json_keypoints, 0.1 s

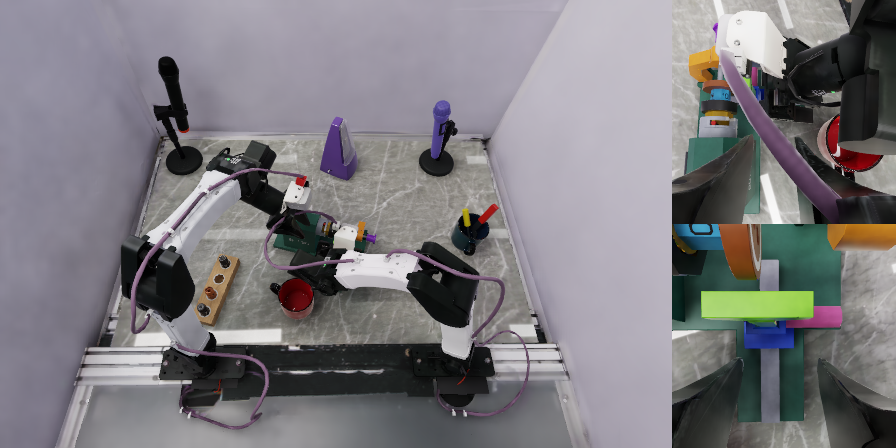R 244 -29 52, 70 -23 -67, -27 -96 4, 63. L 269 60 225, -24 -83 -51, -96 27 1, 35. Camera -165 17 978, 51 -4 -86, -2 -100 3
{"right": {"points": [160.1, -1.1, 133.3, 255.5, 11.2, 50.5, 233.1, -68.3, 54.1]}, "left": {"points": [297.0, 158.9, 286.1, 242.3, 67.2, 224.8, 295.0, 52.4, 224.4]}}

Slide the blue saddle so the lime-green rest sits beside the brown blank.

{"right": {"points": [144.4, -19.0, 184.1, 242.4, -4.5, 104.7, 220.0, -83.8, 105.4]}, "left": {"points": [297.0, 158.8, 285.8, 241.9, 67.3, 224.6, 295.3, 52.3, 224.1]}}
